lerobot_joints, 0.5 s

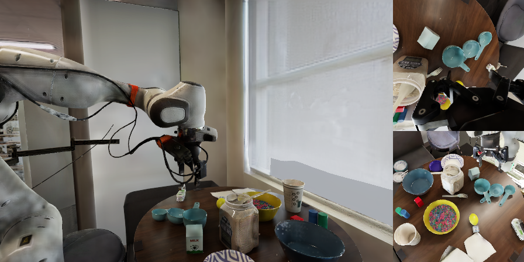R joints 8 -27 -7 -131 14 109 -16, 433 65 191, 8 30 -95, -26 93 27, 88. Camera 158 -562 416, 44 89 -7, 90 -44 -2
{"j1.pos": 8.4, "j2.pos": -26.6, "j3.pos": -7.1, "j4.pos": -131.3, "j5.pos": 13.6, "j6.pos": 109.3, "j7.pos": -15.6, "grip.pos": 100}

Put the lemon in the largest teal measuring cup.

{"j1.pos": 10.1, "j2.pos": -17.3, "j3.pos": -5.1, "j4.pos": -125.5, "j5.pos": 10.3, "j6.pos": 111.4, "j7.pos": -20.0, "grip.pos": 69}
